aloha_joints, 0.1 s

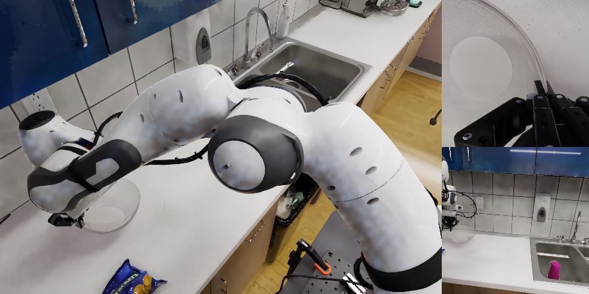R joints 0 51 21 -79 -14 128 8, 701 226 132, -2 10 -100, -22 97 10, 3. Camera 130 334 881, 44 -54 -72, -78 -63 0
[0.007, 0.889, 0.374, -1.384, -0.242, 2.235, 0.142, 0.04]

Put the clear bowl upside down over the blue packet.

[0.012, 0.899, 0.373, -1.368, -0.242, 2.224, 0.144, 0.01]
